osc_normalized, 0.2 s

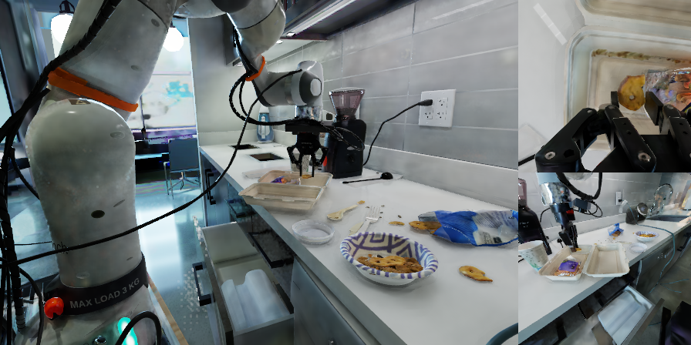R 623 185 67, -2 0 -100, -63 78 1, 33. Camera -13 -449 290, 55 80 -24, 82 -58 -4

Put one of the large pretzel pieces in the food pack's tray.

[0.001, 0.006, -0.054, 0.000, 0.006, -0.004, 0.21]
